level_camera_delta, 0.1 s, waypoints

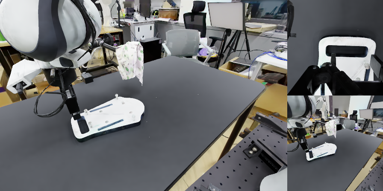R -229 302 361, 1 100 0, -53 0 85, 62. Camera 384, 0 55 83, 100 1 0

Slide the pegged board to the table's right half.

R504515502499499501501
